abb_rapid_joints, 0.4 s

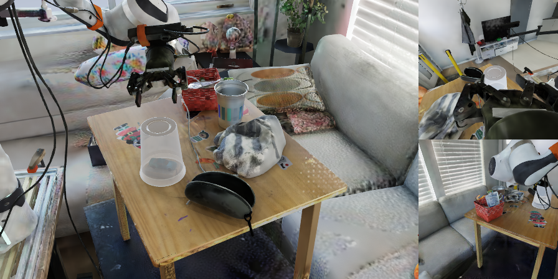R joints 16 5 16 -118 -50 69 -31, 424 8 168, -16 -93 -33, -96 22 -15, 88. Camera 417 -823 647, 13 80 -58, 99 -16 0
MoveAbsJ [15.6,4.9,16.2,-118.4,-50.0,69.4,-31.2], vmax, fine, tool0;
g_MoveTo 87.7;

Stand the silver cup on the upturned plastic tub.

MoveAbsJ [13.0,12.9,13.0,-99.8,-37.9,61.9,-25.5], vmax, fine, tool0;
g_MoveTo 88.2;
